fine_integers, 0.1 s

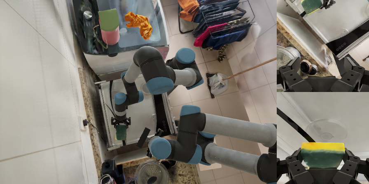R 515 106 -41, 18 61 -77, -97 24 -3, 72. L 335 226 313, 0 0 -100, -66 -75 0, 85. Camera 396 131 1273, -5 -19 -98, -97 23 0
51503,10578,-4121,-15715,19776,5280,7206,33526,22635,31256,29379,-11095,34,8497

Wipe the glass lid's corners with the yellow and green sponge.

51474,10010,-4023,-15715,19763,5260,3223,33530,22633,31260,29379,-11094,36,8500
